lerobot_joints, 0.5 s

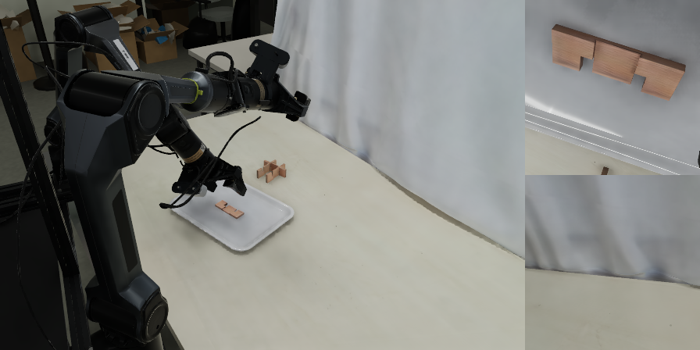R joints 39 92 -64 64 -10 -48, 409 -15 304, 82 47 -33, 43 -88 -20, 90. L joints -51 109 -53 55 31 46, 295 56 61, 53 1 -85, -45 85 -27, 88. Camera -21 -738 656, 39 74 -55, 89 -46 0
{"right_j1.pos": 39.1, "right_j2.pos": 92.5, "right_j3.pos": -64.2, "right_j4.pos": 63.8, "right_j5.pos": -9.6, "right_j6.pos": -48.0, "right_grip.pos": 91, "left_j1.pos": -51.3, "left_j2.pos": 109.2, "left_j3.pos": -53.3, "left_j4.pos": 54.7, "left_j5.pos": 30.8, "left_j6.pos": 46.3, "left_grip.pos": 88}

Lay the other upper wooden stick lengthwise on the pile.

{"right_j1.pos": 39.1, "right_j2.pos": 92.5, "right_j3.pos": -64.2, "right_j4.pos": 63.8, "right_j5.pos": -9.6, "right_j6.pos": -48.0, "right_grip.pos": 91, "left_j1.pos": -35.5, "left_j2.pos": 101.0, "left_j3.pos": -44.3, "left_j4.pos": 62.8, "left_j5.pos": 11.3, "left_j6.pos": 29.2, "left_grip.pos": 89}
